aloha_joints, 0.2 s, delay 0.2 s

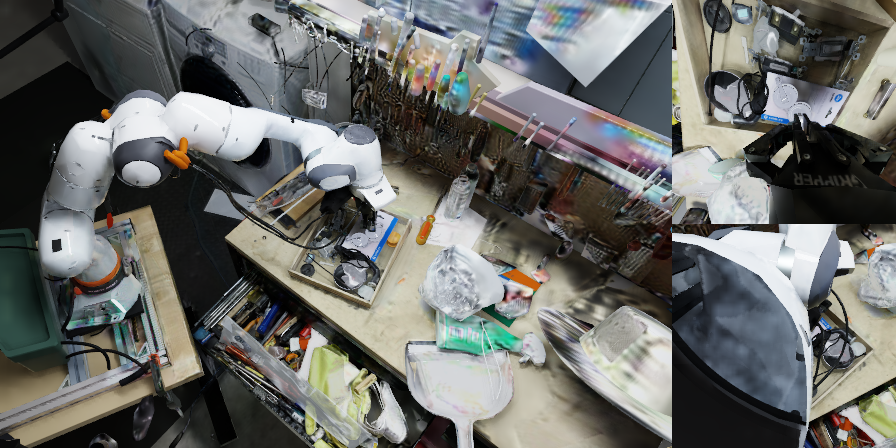R joints -9 31 -5 -93 -1 132 25, 702 -172 85, 11 -9 -99, 61 79 0, 11. Camera 305 -857 1227, 22 53 -82, 92 -39 0
[-0.157, 0.544, -0.083, -1.618, -0.022, 2.311, 0.436, 0.13]

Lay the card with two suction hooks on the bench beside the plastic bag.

[-0.147, 0.554, -0.080, -1.567, -0.025, 2.270, 0.450, 0.00]
